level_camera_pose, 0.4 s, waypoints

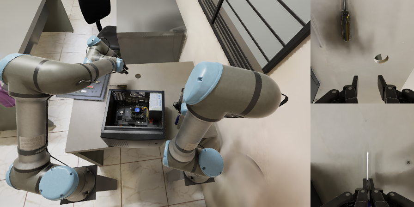R 237 928 470, 0 100 0, 94 0 -35, 5. L -161 846 759, 54 84 6, -9 -1 100, 38. Camera 980, 6 87 50, 100 -6 0
R559732368500600500594500465005 L460712440554584506491499600038

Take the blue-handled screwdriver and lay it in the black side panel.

R559732368500600500594500465000 L486705430557582507487500599037
